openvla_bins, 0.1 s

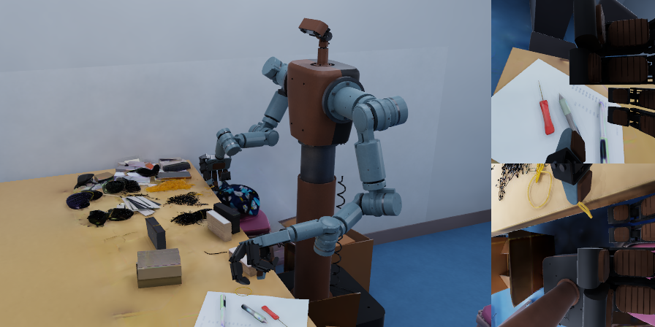R -151 104 2323, 4 87 -49, -26 -47 -85, 42, tips -72 -73 108, -80 -123 116, -58 -138 114, -14 -81 60, 5 -92 53. L 23 319 1423, 13 99 -8, -69 3 -72, 47, tips -74 75 107, -79 132 114, -56 144 113, -12 83 61, 8 91 52. Camera 893, 0 -94 -34

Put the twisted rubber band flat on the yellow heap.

128 128 128 129 128 128 74 128 128 128 128 128 128 128 128 128 128 128 128 128 128 128 128 128 128 128 128 128 83 128 128 128 128 128 128 128 128 128 128 128 128 128 128 128
